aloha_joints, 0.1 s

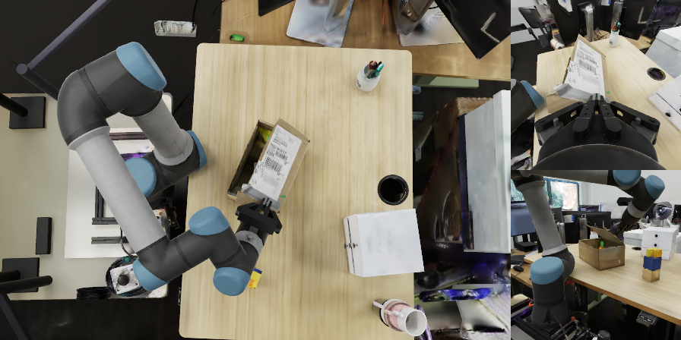R joints -241 -106 114 -68 -55 -135, 366 -91 173, 30 64 -71, 90 -43 0, 1. Camera 337 -203 1436, 0 16 -99, 100 -3 0
[-4.209, -1.845, 1.991, -1.182, -0.957, -2.365, 0.01]

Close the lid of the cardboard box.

[-4.232, -1.901, 2.045, -1.168, -0.971, -2.390, 0.00]
